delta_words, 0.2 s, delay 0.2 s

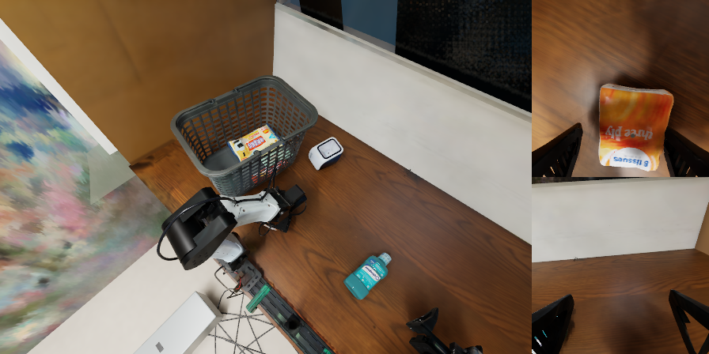R 438 638 -23, 74 8 67, 67 2 -74, 97. L 22 796 307, -6 97 25, 94 13 -31, 74. Camera 819, 0 85 52, 100 0 0

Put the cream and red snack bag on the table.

R right 0 tipaway 0 L right 15 up 99 away 11 tipaway 2 ccw 1 tipright 4 open 3
